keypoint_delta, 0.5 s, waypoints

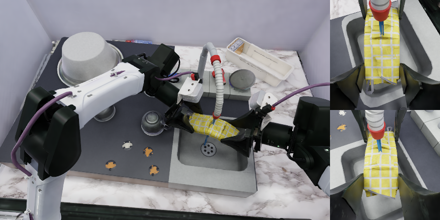R 177 529 256, -84 32 44, 46 1 89, 57. L 87 546 302, 82 39 -42, -45 -2 -89, 58. Camera 695, 0 85 52, 100 0 0

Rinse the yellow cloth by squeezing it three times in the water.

R502483498534540527496539455 L498482502506527540469526467
